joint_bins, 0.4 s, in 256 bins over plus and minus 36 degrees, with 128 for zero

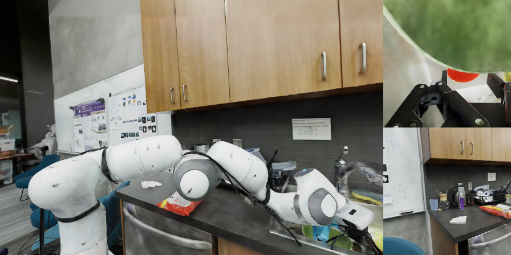R joints -52 78 0 -45 -31 153 66, 536 -726 56, 14 -56 -82, 98 -2 18, 63. Camera -175 -526 524, 82 57 -2, 57 -82 -6

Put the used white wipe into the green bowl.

132 68 126 64 125 131 134 181
